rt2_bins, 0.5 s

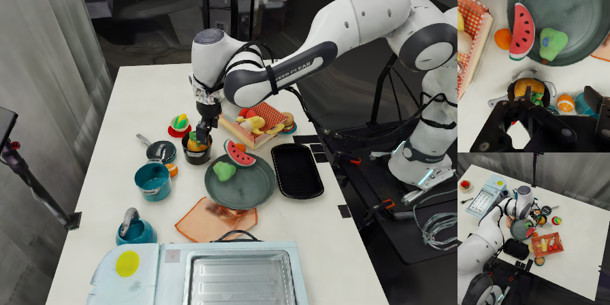R 712 -169 191, 3 -8 -100, 57 82 -5, 79. Camera 813 492 843, -16 -65 -74, -97 24 0

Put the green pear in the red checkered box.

0 116 158 108 120 146 91 3
